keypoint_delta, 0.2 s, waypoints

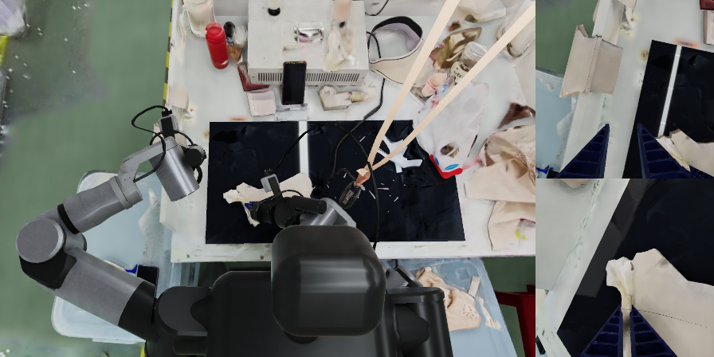R -65 1186 283, -70 61 36, 71 54 46, 9. L -229 1009 374, -12 88 46, 97 0 25, 31. Camera 1224, 0 96 29, 100 0 0

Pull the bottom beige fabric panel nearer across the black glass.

R500500500487490491514511509 L500500500504500501496500499
